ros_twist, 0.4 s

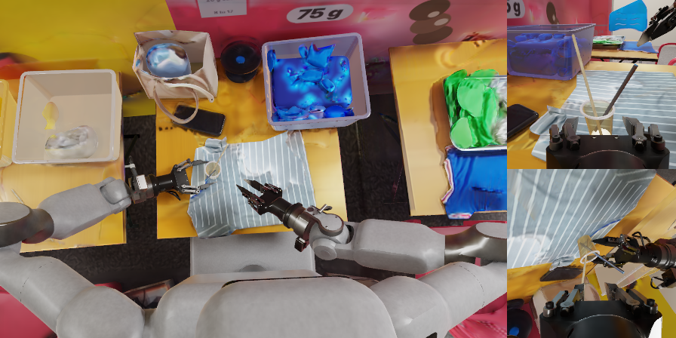R 306 16 175, 55 70 -45, -55 72 43, 29. L 362 116 74, 24 -91 -35, -97 -26 0, 66. Camera 150 -6 1231, 18 -1 -98, -5 -100 0

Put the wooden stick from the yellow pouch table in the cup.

right_twist: {linear: {x: 0.000, y: 0.000, z: 0.000}, angular: {x: 0.00, y: 0.00, z: 0.00}}
right_gripper: {position: 0.030}
left_twist: {linear: {x: -0.041, y: 0.164, z: 0.072}, angular: {x: 0.10, y: -0.04, z: -0.03}}
left_gripper: {position: 0.066}
